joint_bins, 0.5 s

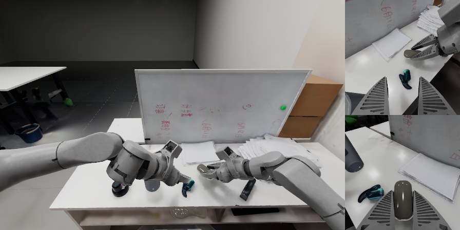R joints -84 -39 -4 -128 14 -59 30, 328 -149 72, 50 45 -74, 67 -74 1, 49. L joints 26 59 69 -143 -102 44 56, 255 -12 154, 45 -40 -80, -67 -74 0, 80. Base. Camera -116 26 686, 85 -1 -53, -1 -100 0

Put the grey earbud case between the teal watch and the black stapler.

86 119 158 128 130 160 138 16 128 128 128 128 128 128 128 175 128 128 128
